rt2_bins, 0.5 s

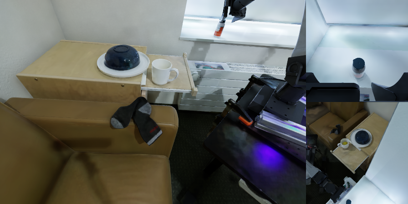R 431 -407 157, 60 -55 -58, -68 -74 0, 70. Camera 92 573 390, 46 -51 -72, -70 -71 6

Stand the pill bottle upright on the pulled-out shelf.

0 129 129 128 128 128 126 8
